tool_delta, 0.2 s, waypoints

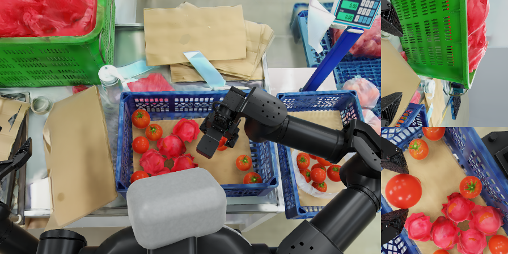R 88 1001 375, -7 100 3, -86 -7 51, 61. L -487 888 356, 33 26 91, 94 -1 -34, 92. Camera 1397, 1 92 38, 100 -1 0

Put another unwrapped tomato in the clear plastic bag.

R460421439503500483497
